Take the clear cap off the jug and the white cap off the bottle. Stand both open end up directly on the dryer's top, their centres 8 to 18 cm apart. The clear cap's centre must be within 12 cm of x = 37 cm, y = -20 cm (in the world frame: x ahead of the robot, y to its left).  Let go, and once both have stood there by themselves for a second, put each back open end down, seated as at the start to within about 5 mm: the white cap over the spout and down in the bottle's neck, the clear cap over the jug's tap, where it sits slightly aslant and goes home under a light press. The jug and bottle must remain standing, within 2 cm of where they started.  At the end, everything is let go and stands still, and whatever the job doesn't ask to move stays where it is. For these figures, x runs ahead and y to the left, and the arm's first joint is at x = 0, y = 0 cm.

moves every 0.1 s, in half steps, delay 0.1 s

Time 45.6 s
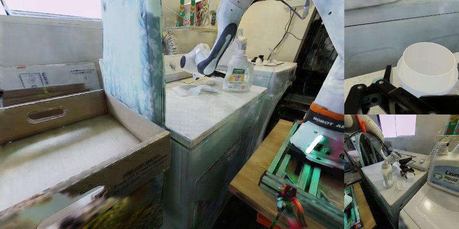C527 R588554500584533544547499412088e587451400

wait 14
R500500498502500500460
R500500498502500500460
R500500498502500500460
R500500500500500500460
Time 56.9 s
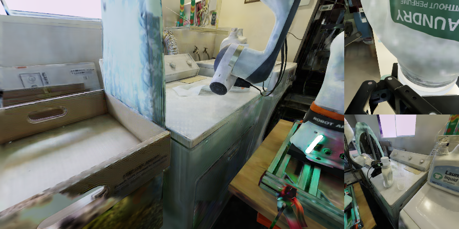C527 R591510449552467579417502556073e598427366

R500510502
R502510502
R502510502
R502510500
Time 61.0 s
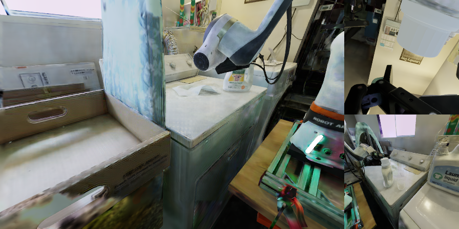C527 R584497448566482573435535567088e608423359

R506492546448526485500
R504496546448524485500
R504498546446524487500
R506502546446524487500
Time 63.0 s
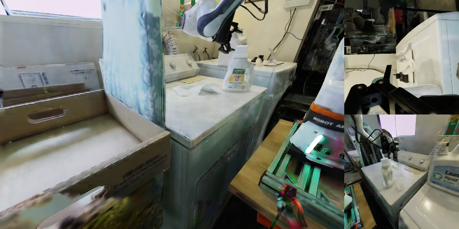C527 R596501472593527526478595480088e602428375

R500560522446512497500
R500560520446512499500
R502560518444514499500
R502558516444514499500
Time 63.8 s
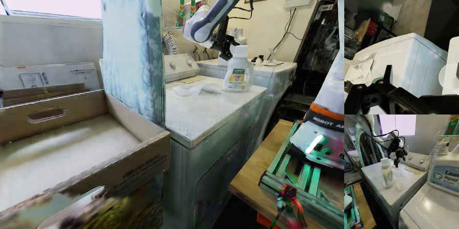C527 R600515475593536501474569433088e595437388

R502560510444512501500
R502562512444514503500
R502566512446514503500
R500568512446514505500
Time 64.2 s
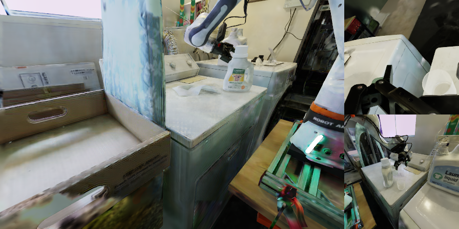C527 R602522475592536487470546416088e593443395

R500572510446512507500
R498574510448512507500
R496570508454512506500
R494562508462512504500
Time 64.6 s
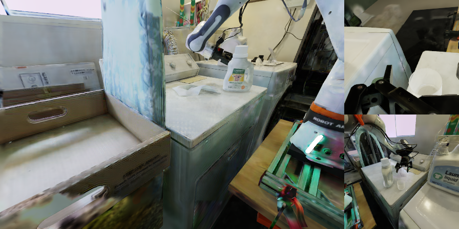C527 R604532476589535472465517408088e591452403

R492556506472510502500
R490548504482508500500
R488542502488506498500
R488536500490506498500
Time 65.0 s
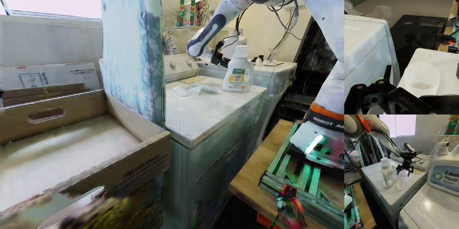C527 R604537477588534467463505407088e590458408

R490534498492506498500
R492534498492508498500
R494534498492508498500
R494530500494506496500
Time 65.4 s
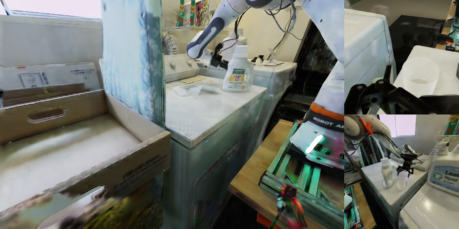C527 R604540477587534464462500407088e590461409

R494524500498506496500
R492520498500506496500
R492516498500506496500
R492516496500506496500
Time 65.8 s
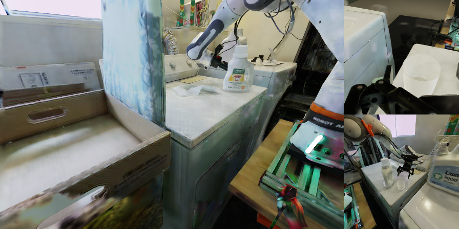C527 R604541477587534464462499408088e589462410

R494516496500504496500
R496516498500504496500
R496512498
R496506500
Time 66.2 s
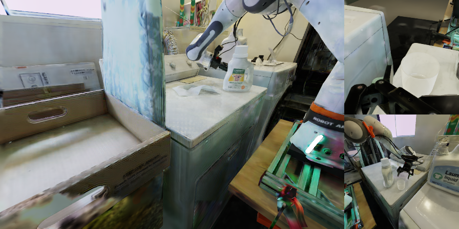C527 R604543477587532462461498408088e589464411

hold
hold
hold
hold
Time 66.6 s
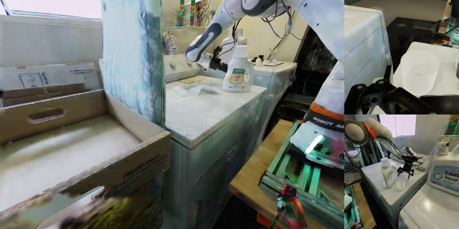C527 R603543477587532462460499408088e588466412

hold
R502498496
R502498498
R502498498
R502498498
R502498498
R516522492
R530546484
R546562480
R556570479502498500500
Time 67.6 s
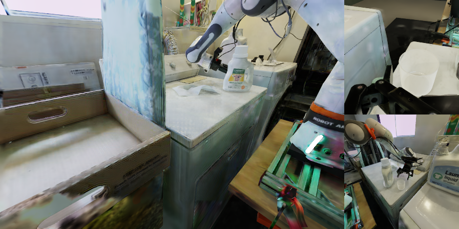C527 R604546476587531461459499409088e589466412

R556560481
R552548481
R534528490
R520514494504496504500
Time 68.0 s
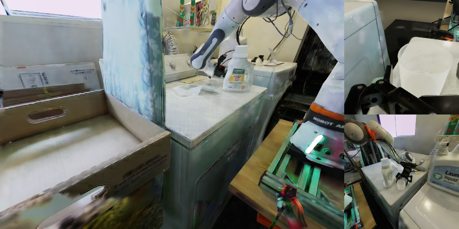C527 R612555472587529460458500409088e590465413

R510504500504496506500
R506502502504496506500
R506502504502496506500
R506504504502496504500
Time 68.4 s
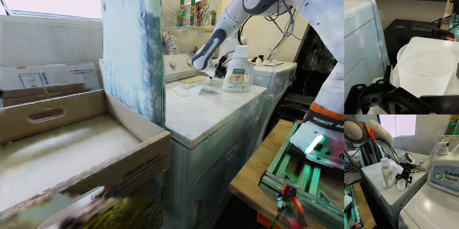C527 R613555472587530461459500409088e591464412

R506504502502496504460
R506502502500498502460
R504500502500498500460
R502500502500498500460
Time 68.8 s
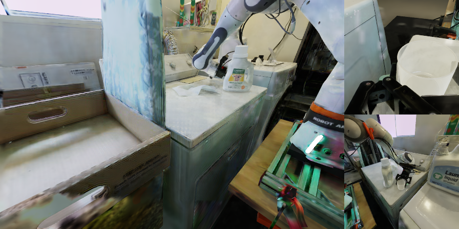C527 R613556472587532462459500409071e591463412

R502500504500498500460
R500500504500498500460
R500500504500498498460
R500500504500498498460
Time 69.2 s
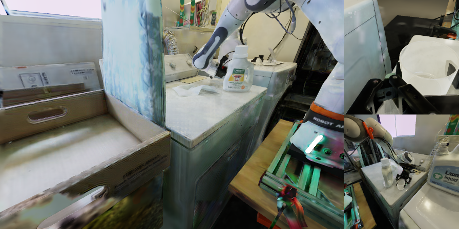C527 R613556472587532462460500409063e592462412

hold
hold
hold
hold
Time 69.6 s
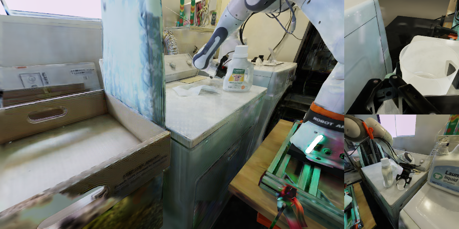C527 R614556472587532462460500408063e592462412

R498474500
R500446500
R498412502504500498490
R498382500506500498490
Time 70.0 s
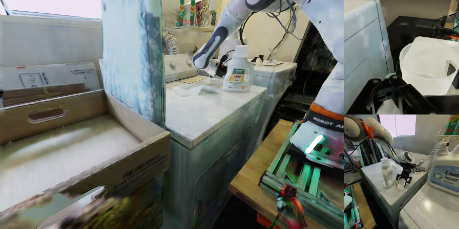C527 R614553473587532463461501408063e592461411

R498376502520498496490
R498382504532494492490
R498394506542494490490
R500408506548494488490
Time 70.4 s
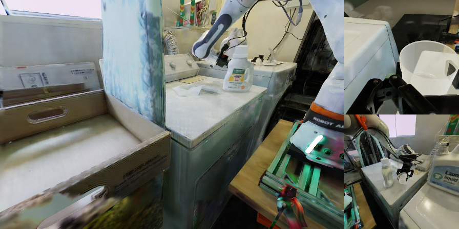C527 R613537477588535469462513408063e594453406

R500422512552494489490
R502432516552494489490
R504436518554494491490
R504438518554496493490
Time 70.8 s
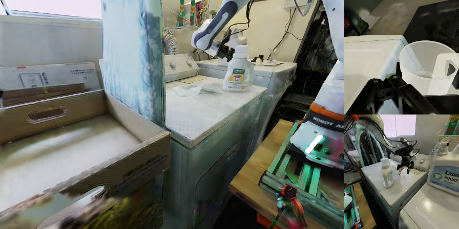C527 R612524480592536483467542415063e596444398

R502440518554496495490
R502442518554496495490
R502444520554496497490
R502444520556498497490
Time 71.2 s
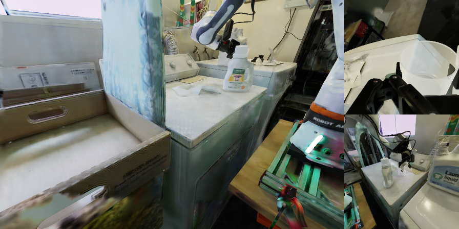C527 R612517484593537493470562428063e597440394

R502446520556498499490
R502446520556498499490
R502448520554498501490
R502450520554498501490
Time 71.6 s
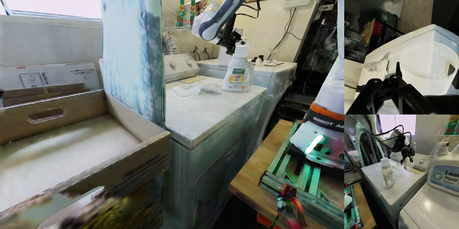C527 R611509489593536505472581448063e599436389

R502450520554498503490
R500450520554500503490
R500450520554500505490
R502452520554500505490
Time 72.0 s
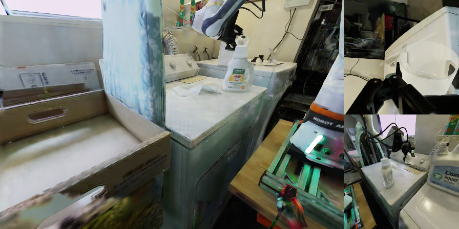C527 R611501493593534516471592473063e602433385

R502452522554498505490
R502452522554498505490
R502454522554498505490
R502454522554498507490
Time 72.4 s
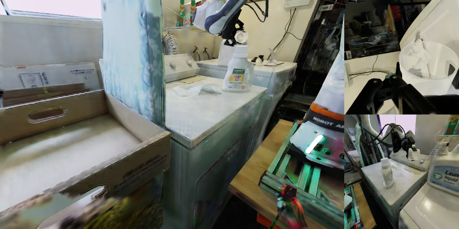C527 R610493498592530527469595503063e604430382

R504454524554498507490
R504452526552498507490
R504452526552498509490
R504454526552498509490
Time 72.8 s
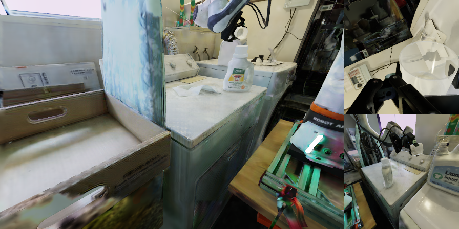C527 R610487502590525535465590526063e605429381

R504454528552496509490
R504454528552496509490
R506454530552496509490
R506454530552496511490
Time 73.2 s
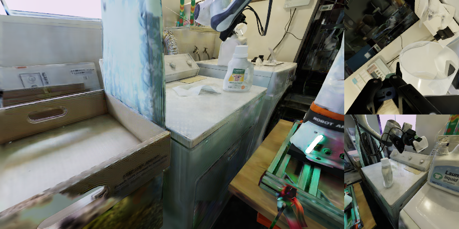C527 R610480507589518543461578549063e606428380

R506454534552494511490
R506454534552494511490
R508454538552494511490
R510454540550494512490
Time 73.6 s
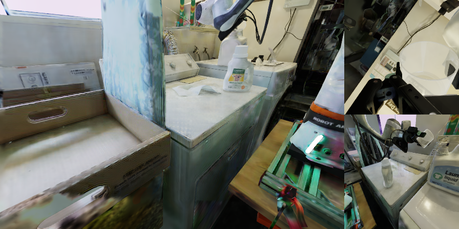C527 R610474512586510550455559567063e607428379

R510454544550492512490
R512452548550492512490
R515454554552492511490
R517456562552490511490
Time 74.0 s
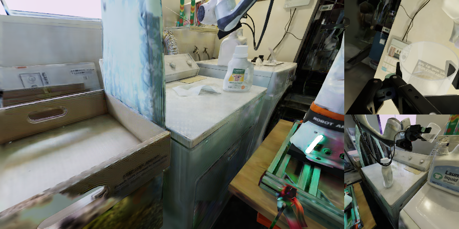C527 R612467518583501555448536577063e607428380

R519460572552490511490
R521462580552490511490
R521470584546492510490
R517478580540494508490
